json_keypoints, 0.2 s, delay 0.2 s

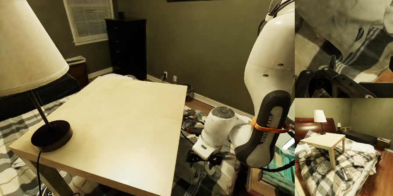R 298 296 148, 5 3 -100, -87 -49 -6, 87. Camera 267 732 818, 49 -66 -57, -82 -57 -4
{"arm": {"points": [291.5, 292.3, 267.5, 344.6, 322.4, 151.2, 251.5, 270.4, 144.4]}}

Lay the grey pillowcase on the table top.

{"arm": {"points": [295.2, 312.2, 262.5, 348.6, 342.6, 146.3, 256.3, 288.6, 139.2]}}
